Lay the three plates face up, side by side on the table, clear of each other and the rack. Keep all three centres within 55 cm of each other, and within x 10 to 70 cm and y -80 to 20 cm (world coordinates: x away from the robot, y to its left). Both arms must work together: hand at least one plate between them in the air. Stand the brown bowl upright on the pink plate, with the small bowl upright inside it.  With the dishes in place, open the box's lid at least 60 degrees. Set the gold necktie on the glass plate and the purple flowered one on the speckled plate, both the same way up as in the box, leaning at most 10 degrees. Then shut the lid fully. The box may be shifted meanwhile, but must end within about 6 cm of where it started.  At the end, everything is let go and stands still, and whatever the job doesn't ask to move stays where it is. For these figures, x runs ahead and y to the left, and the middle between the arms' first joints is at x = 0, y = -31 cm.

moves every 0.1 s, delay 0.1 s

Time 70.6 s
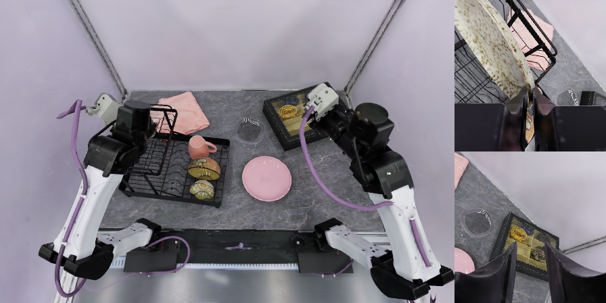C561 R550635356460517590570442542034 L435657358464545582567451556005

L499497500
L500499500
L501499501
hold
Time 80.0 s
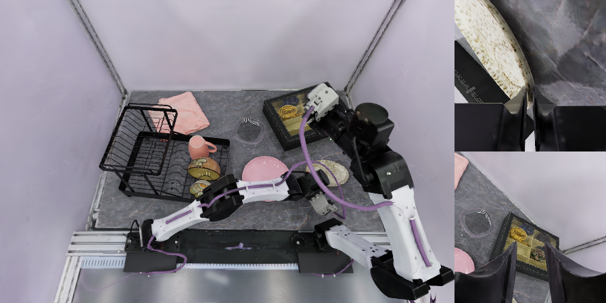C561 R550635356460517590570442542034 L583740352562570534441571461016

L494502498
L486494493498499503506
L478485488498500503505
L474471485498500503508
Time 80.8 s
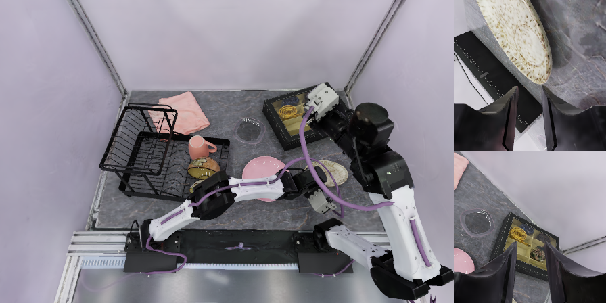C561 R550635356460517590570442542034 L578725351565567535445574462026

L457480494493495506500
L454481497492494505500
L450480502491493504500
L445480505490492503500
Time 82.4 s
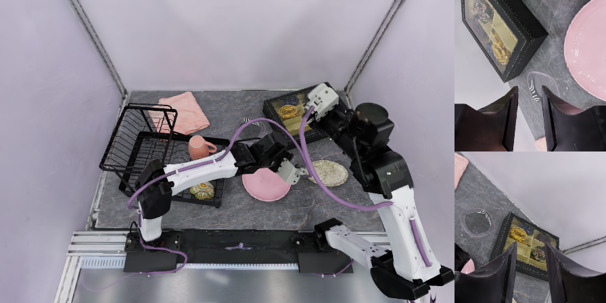C561 R550635356460517590570442542034 L539697359564567538462571441026

L455499493488494505500
L455497493488494504500
L455497491488494504500
L449499492486493504500
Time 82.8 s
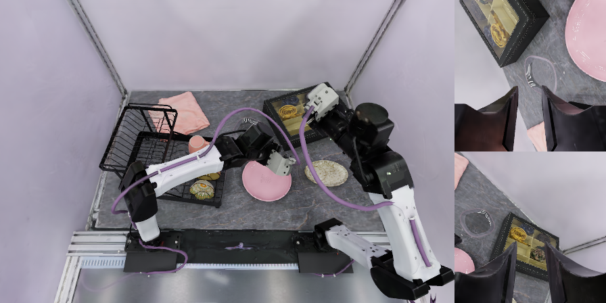C561 R550635356460517590570442542034 L529691362563566540468569435026

L455502492487494505500
R489509498502498495500 L455499491487494504505
R479519495504497491500 L456500489486494504505
R470527492506496487500 L451498490485493504500
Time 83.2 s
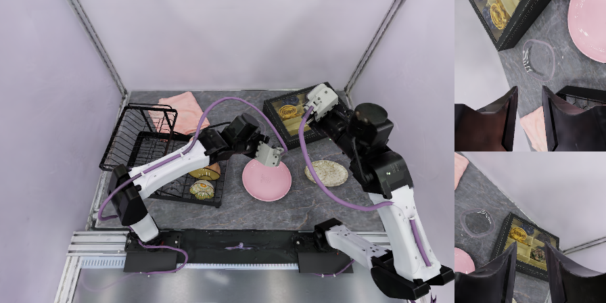C561 R547637356457518589567440544034 L518686364562567541475567430030

R480519494506499489500 L458499490487494504500
R485511496509501490500 L458496488488494502500
R486509497511502490500 L458494487488493501500
R479516495511500488500 L452491488487491500500
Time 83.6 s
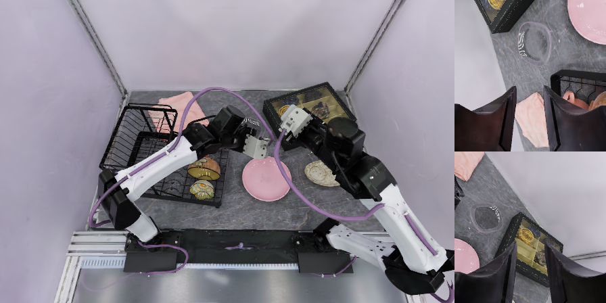C561 R538646352454520586556431546034 L507682366560568543481564425030

R483512495509500490500 L459494488488492501500
R484511497509501490500 L460495486488491501500
R482511497510501490500 L460496485488490501500
R472519494509499487500 L454493486488488500500
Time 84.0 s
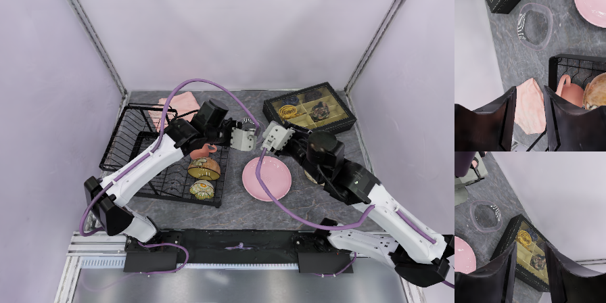C561 R531653349452520585546423544034 L496679367557569545490561421030

R469524493509498485500 L450492485490485499505
R469525495509499485500 L453493481492484498505
R470525496509499485500 L456497478492483498500
R470523496510498486500 L453503480490483500500
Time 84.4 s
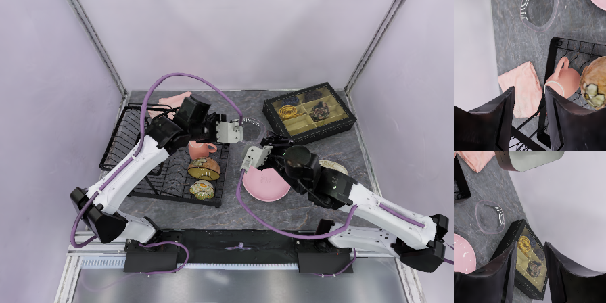C561 R520664345449523583529414542034 L483671366554565553505561421035

R469523496510498486500 L448509484487483503500
R468524496510497486500 L446511486486484505500
R467524496510497486500 L460514486487489505500
R467524496509496486500 L476511484489494504500
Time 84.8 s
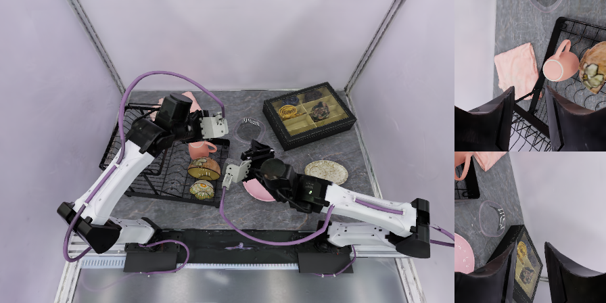C561 R509673343448526582513408537034 L470671365546567558518557420035

R467524496509496487500 L488507483491497503500
R467525496509496487500 L492507485492498503500
R467526496510496487500 L493506486493499502500
R467527497510495486500 L494505487494499502500
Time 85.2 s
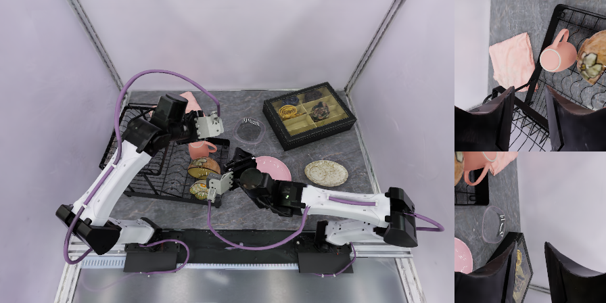C561 R499683342447528580497405531034 L468671364544569557519556419035

R467527497510495487500 L494505488494499502500
R467526497510495487500 L495504490495499502500
R466526497510495487500 L497503492496500501500
R466527497510494487500 L498503495
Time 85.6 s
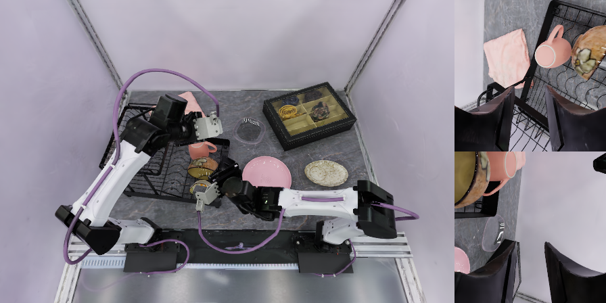C561 R489694341446531578480405524034 L467672362543572555519552417035

R466525498510494487500 L499503497
R467519499510494489500
R473507499508496494500
R476501499508496496500 L502500501
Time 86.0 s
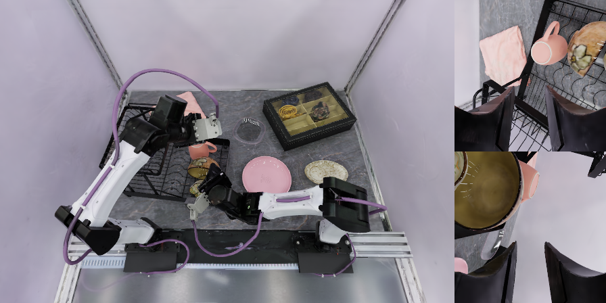C561 R481707341446535577464408516034 L466672361542573554519551416035

R478498499507497497500 L502501501
R479500498507497497500 L502501501
R481503498506497496500 L502501501
R484503498505498497500 L502501501
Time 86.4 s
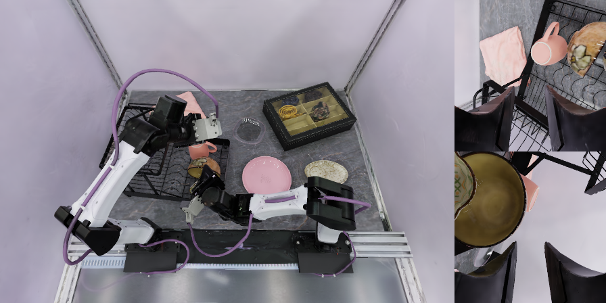C561 R476709341445534576459409510034 L466672361543572554519551416035

R487500498504498498500 L501501502
R487497498504499499500 L501501502
R488497498504499499500 L501501502
R487499498504499499500 L501501502
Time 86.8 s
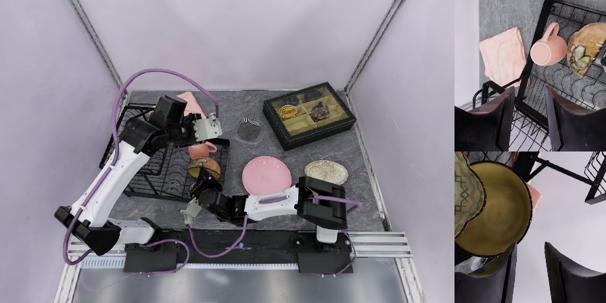C561 R474711341444534576456410508034 L466672360543572554519551416035

R488500498503499498500 L500501502
R491498498503499499500 L501501502
R494495498
R495494498
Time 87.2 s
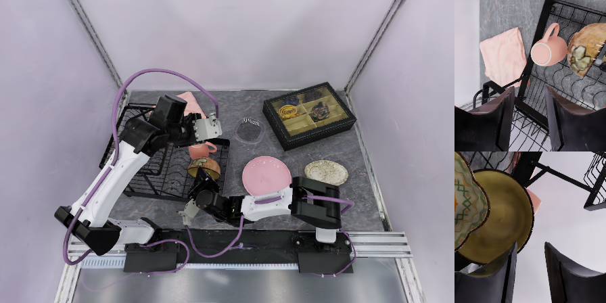C561 R472713341444534576454411506034 L467672361543572554519551416035

R496494498
R496495498
R496495497 L500502500
R496496498 L499502500
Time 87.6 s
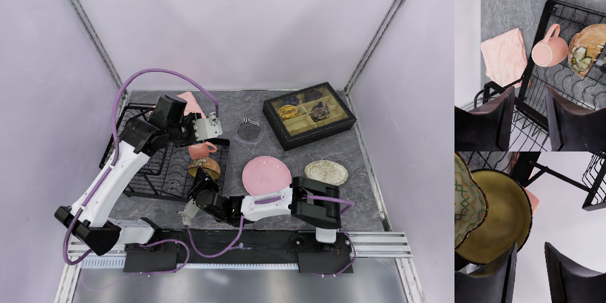C561 R472712341444533576454411505034 L467672361543572554519552416035

R497496499 L499502500
R499499500
hold
hold
